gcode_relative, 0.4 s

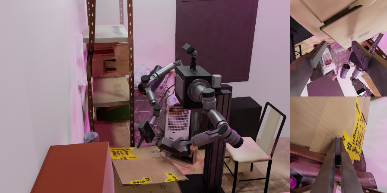R 397 172 85, 51 76 -41, 43 19 89, 0. L 237 283 92, 21 -69 -69, 89 -16 42, 48. Camera 527 1773 1033, -10 -93 -34, -99 11 0

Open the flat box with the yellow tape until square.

T2 G91 G1 X0.8 Y0.1 Z-2.3 A0.0 B0.0 C0.0 S45.9
